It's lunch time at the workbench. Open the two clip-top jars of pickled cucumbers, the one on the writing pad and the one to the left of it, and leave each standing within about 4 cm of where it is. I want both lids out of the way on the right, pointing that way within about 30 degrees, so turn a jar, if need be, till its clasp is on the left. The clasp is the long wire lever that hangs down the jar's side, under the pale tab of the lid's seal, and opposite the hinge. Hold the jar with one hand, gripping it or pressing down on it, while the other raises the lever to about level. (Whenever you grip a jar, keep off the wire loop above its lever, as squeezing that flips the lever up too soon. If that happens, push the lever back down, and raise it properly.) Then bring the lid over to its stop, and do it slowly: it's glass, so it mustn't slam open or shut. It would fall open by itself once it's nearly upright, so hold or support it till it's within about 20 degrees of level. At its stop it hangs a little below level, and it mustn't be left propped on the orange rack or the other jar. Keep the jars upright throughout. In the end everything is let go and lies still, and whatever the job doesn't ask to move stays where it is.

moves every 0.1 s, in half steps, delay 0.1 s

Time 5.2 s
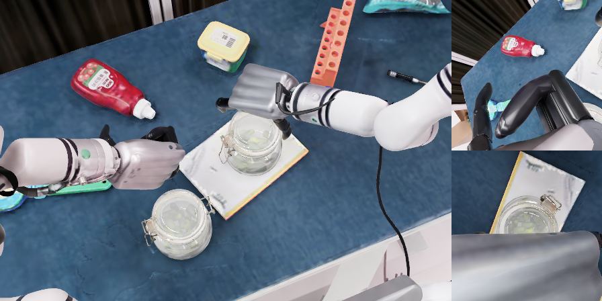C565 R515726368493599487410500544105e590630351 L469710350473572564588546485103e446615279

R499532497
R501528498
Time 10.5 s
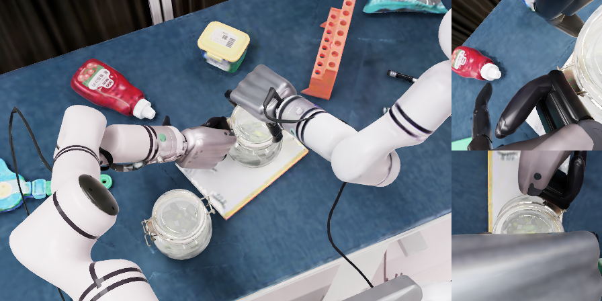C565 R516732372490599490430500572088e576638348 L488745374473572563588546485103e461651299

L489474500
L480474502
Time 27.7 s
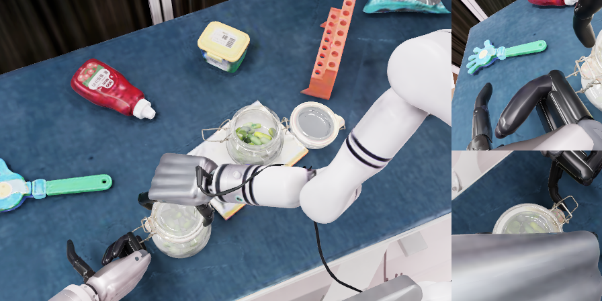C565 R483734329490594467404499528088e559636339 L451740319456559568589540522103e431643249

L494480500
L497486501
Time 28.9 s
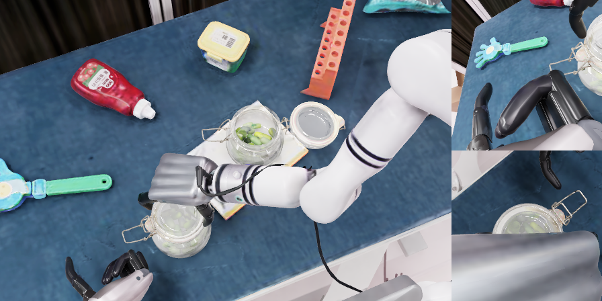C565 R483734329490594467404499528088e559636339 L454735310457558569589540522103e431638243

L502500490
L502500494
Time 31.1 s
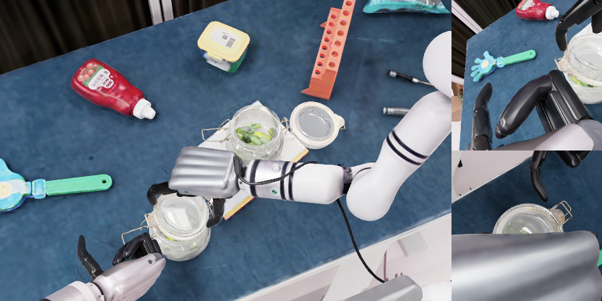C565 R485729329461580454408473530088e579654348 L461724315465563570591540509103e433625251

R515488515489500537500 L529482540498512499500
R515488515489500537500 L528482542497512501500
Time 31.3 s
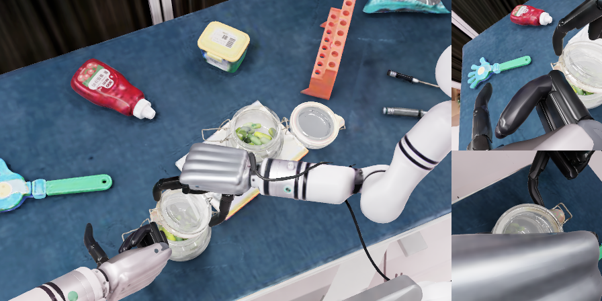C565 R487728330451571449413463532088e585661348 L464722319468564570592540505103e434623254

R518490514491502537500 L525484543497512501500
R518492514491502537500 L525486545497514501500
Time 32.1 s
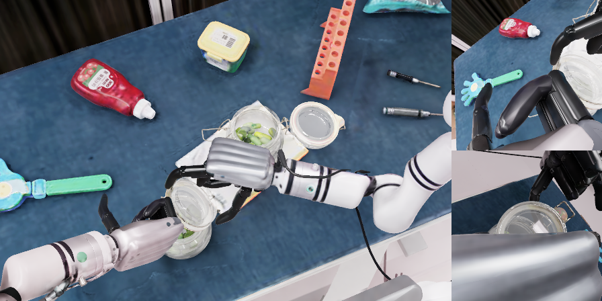C565 R490727332435551444425445537096e592675343 L469720327474566571592540496103e436621262

R516478509 L509492504
R531462515 L515484506
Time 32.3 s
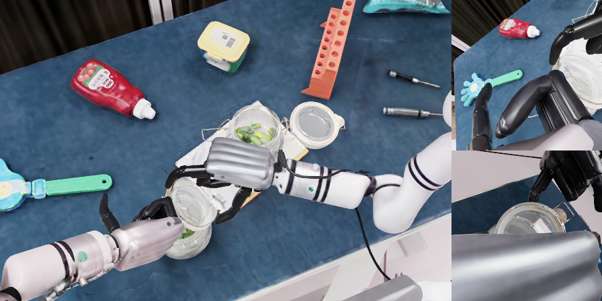C565 R491726332435551444425444536096e592674343 L469719327474566571592540496103e436621262

R522446525508500501500 L516482509
R505434528516498502500 L515482511
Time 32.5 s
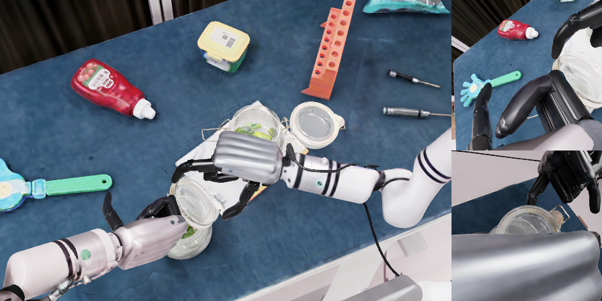C565 R494722333435552445425444536096e595671346 L471718328475566571592540496103e437619263

R495446522512498503500 L511488509
R479452519514498502500 L514488508
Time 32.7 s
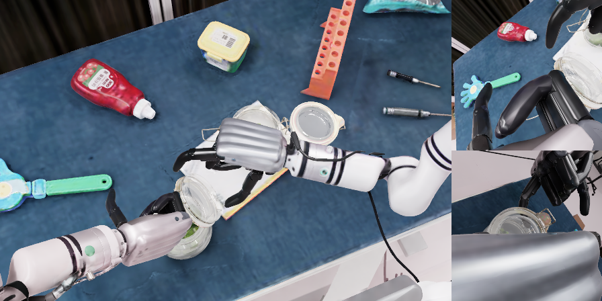C565 R494715336435554447425442532096e596666348 L472716329475566571592540496103e437618263

R466448518522498500500 L518486510
R473458513516498502500 L514488508
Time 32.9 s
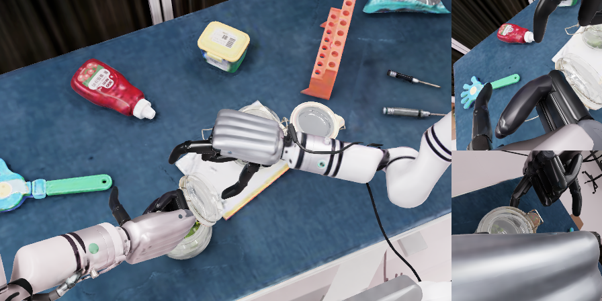C565 R492711338435557450425440528096e595662349 L474715329475566571592540496103e438617263

R498486506509498504500 L512492507
R514502504508498501500 L514492508
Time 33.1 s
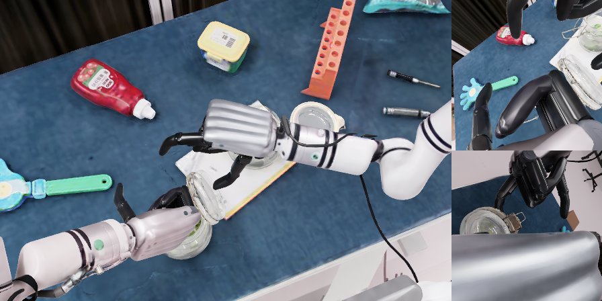C565 R490708339435559452426438525096e594660350 L475714330475566571592540496103e438616263

R521504507510498502500 L521490511
R523502507510500502500 L521490513
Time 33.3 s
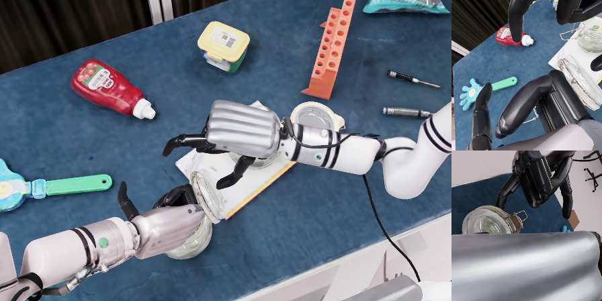C565 R491708339435560453426437522096e595660350 L477714330475566571592540496103e439616263

R522506509511500500500 L520492510
R523508507510498502500 L518494510
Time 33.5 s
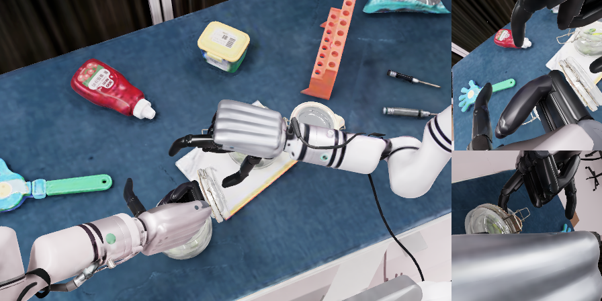C565 R494709339435562455426436520096e596660350 L479713331475566571592539496103e439615264

R525512508512498503500 L484498491
R527516509510500502500 L450498475
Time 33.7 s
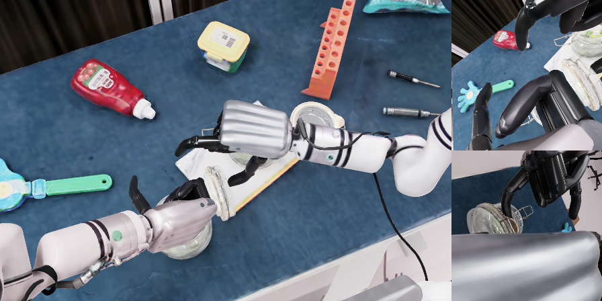C565 R496710340435563457426435517096e598660350 L481712332475566571592539496103e439615264

R516510504506500500500 L457502478
R517514505506500500500 L460502477
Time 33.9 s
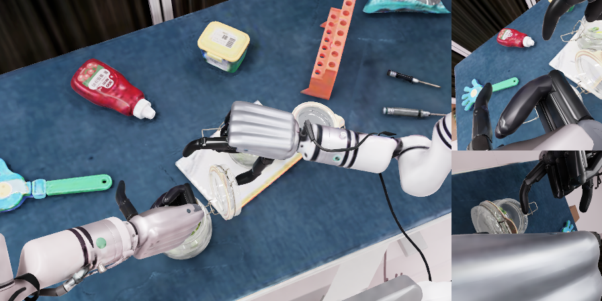C565 R498711341435564459426434515096e599661350 L475712329475565571592540496103e439614262

R526520506510498502500 L448500469
R519516506506500500500 L458504476
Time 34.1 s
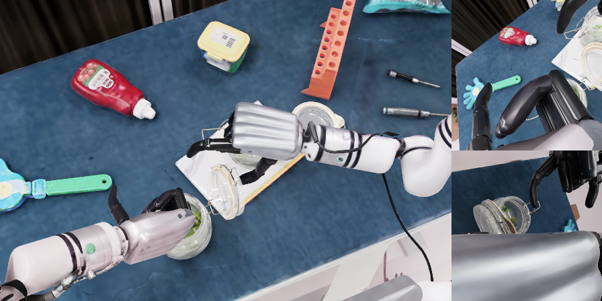C565 R500713341435565461426434513096e600662349 L471712327475565571592540496103e438614261

R516516504506500502500 L463500476
R520522504509498504500 L448498469
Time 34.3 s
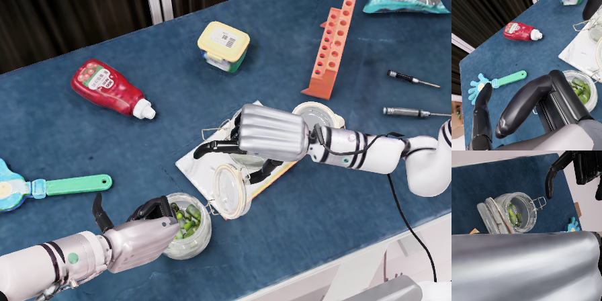C565 R502715342435566462426433511096e601664349 L467712325475565571592540496103e438615259

R516520502506498500500 L458504476
R514520502506500500500 L463502476
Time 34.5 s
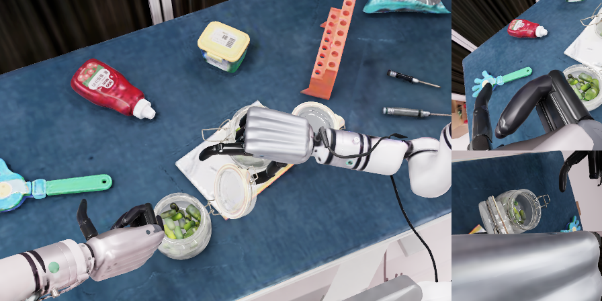C565 R504717342435567464426433509096e601666348 L462712322475565571592540496103e437615258

R520528504508498501500 L448500469
R514522502 L460504477
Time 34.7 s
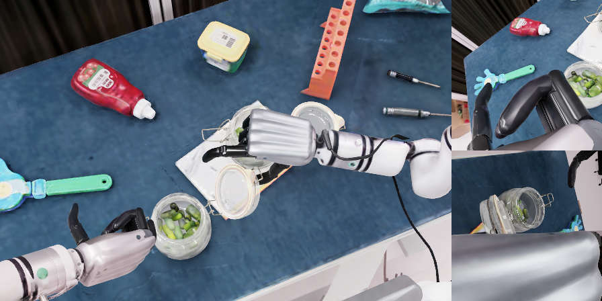C565 R506719343435567465426433507096e602667347 L458712320475565572592540496103e437616257

R511522500506500502500 L466502477
R513532501509500504500 L450500470
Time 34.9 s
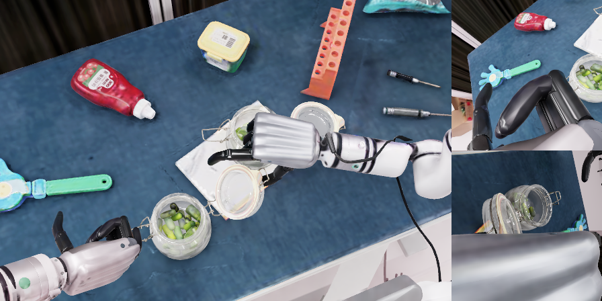C565 R507722343435568466426433505096e602669346 L454712317475565571592540496103e436617255

R511526500506500500500 L461504475
R507526499 L491502490
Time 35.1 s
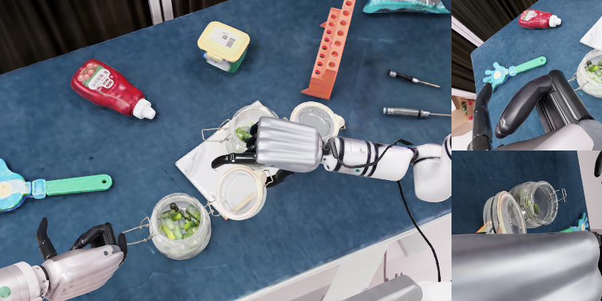C565 R509725343435569468427432504096e602673345 L449712315474565571591540496103e435618254

R508534501
R506546500
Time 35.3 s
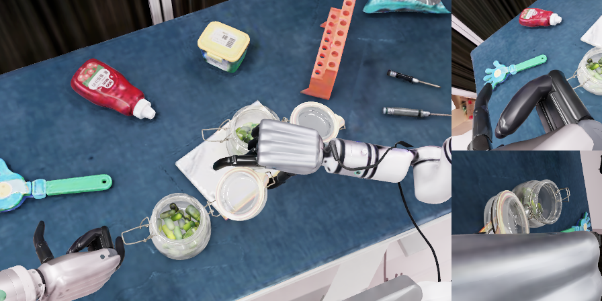C565 R509728344435569468427432503096e602675343 L448712314475566571592540496103e435619254

R503544499
R497544497
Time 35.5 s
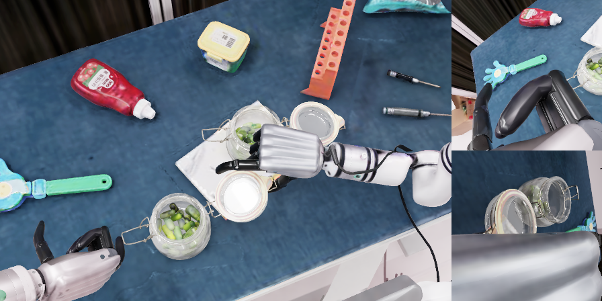C565 R510733344435569468427432503096e601680340 L448712314475566571592540496103e435619254

R493546495
R500530496
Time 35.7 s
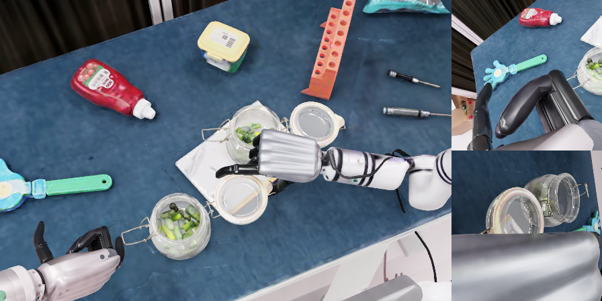C565 R510738344435569468427432504096e600684337 L448712314475566571592540496103e435619254

R509514499
R516502504
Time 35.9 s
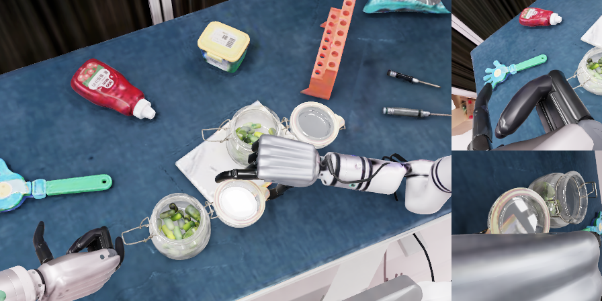C565 R510741344435569468427432503096e598687334 L448712314475566571592540496103e435619254

R519500506
R525488508
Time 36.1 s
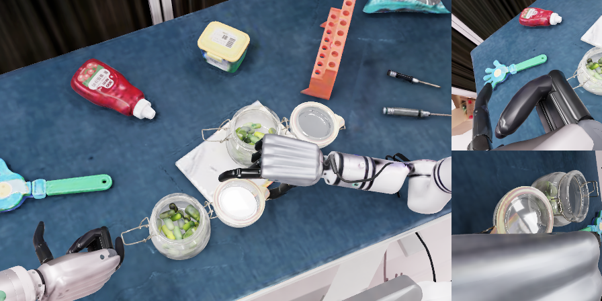C565 R512741344435569468427432503096e599688333 L448712314475566571592540496103e435619254

R529480514
R533458509
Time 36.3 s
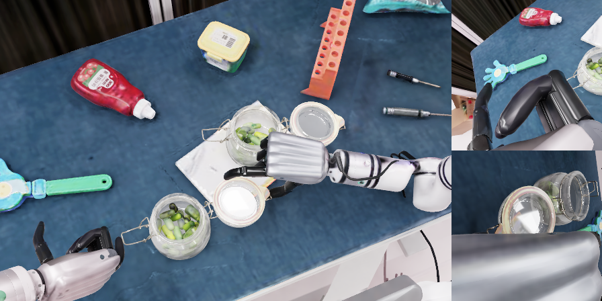C565 R514740345435569468427432503096e601686335 L448712314475566571592540496103e435619254

R535442504
R532438502
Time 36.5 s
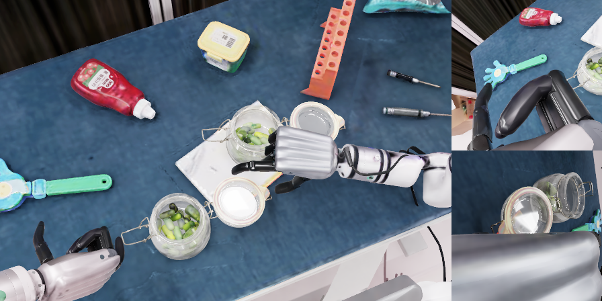C565 R517735346434569469427432503096e604682339 L448712314475566571592540496103e435619254

R534440501
R538442498
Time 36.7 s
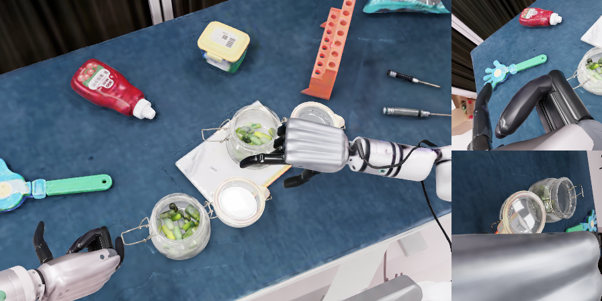C565 R521729346434569469427432503096e608675343 L448712314475566571592540496103e435619254

R536448498
R522466499
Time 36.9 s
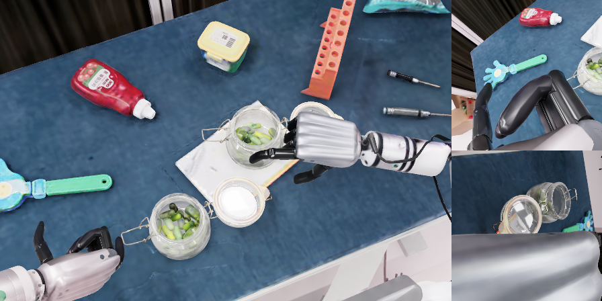C565 R524724346435569469427432503096e611669345 L448712314475566571592540496103e435619254

R518472499
R519472497
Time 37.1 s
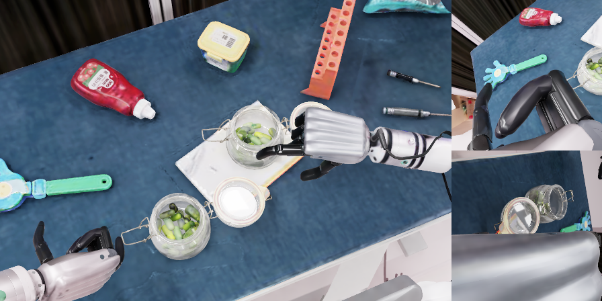C565 R526720345435569468427432504096e614666346 L448712314475566571592540496103e435619254

R519474497
R516478498
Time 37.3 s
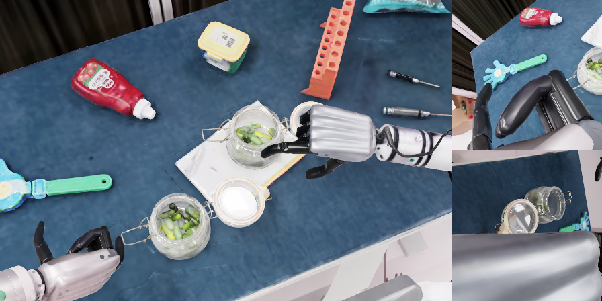C565 R528718345435569468427432503096e615663347 L448712314475566571592540496103e435619254

R513482499
R511484500
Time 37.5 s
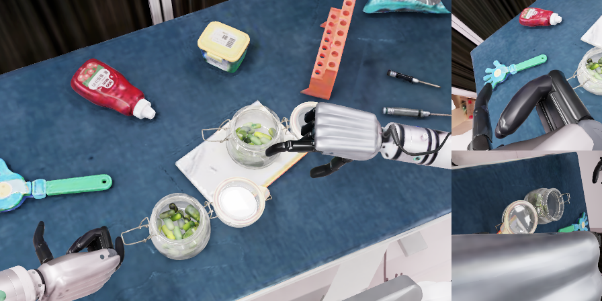C565 R530716345435569468427432503096e616661347 L448712314475566571592540496103e435619254

R511486500
R509488499
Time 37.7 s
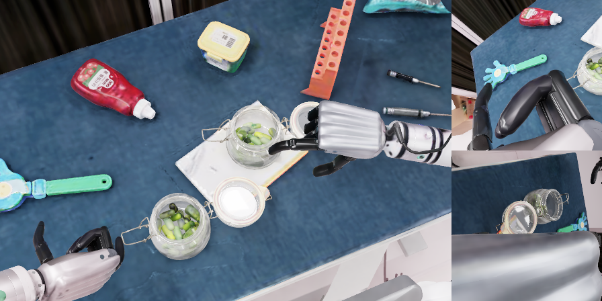C565 R531714345435569468427432503096e617660348 L448712314475566571592540496103e435619254

R510488498
R509488499
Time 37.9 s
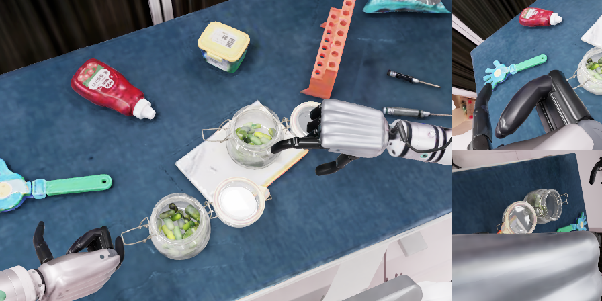C565 R532713345435569468427432503096e618659348 L448712314475566571592540496103e435619254

R504492500
hold
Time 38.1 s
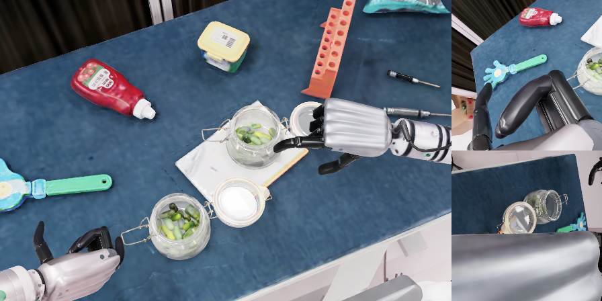C565 R532712345435569469427432503096e618658348 L448712314475566571592540496103e435619254

hold
hold
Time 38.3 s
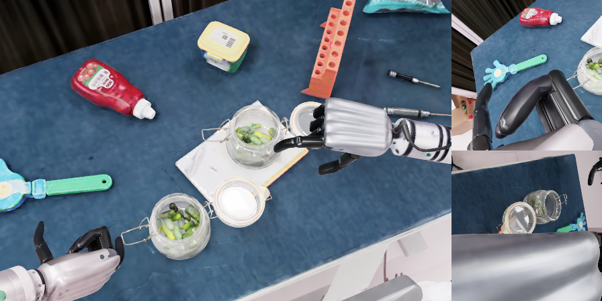C565 R532712345435569468427432503096e618658348 L448712314475566571592540496103e435619254

hold
hold
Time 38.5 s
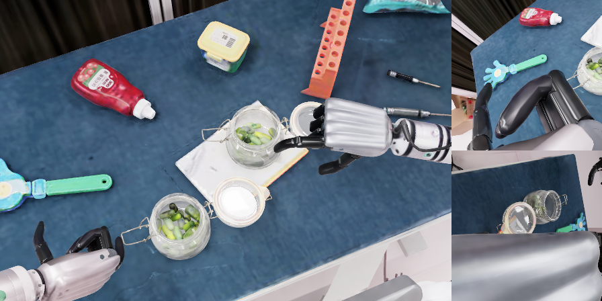C565 R532712345435569468427432503096e618658348 L448712314475566571592540496103e435619254

hold
hold
